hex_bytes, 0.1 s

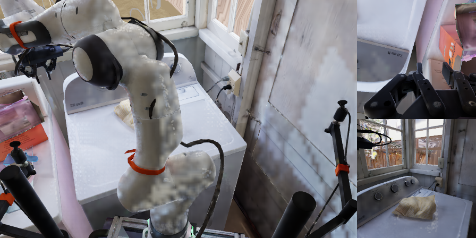R -532 600 872, -11 99 12, -80 -2 -61, 39. Camera 892, 0 68 73, 100 0 0

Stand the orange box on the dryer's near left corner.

7DF8648118008008008B0
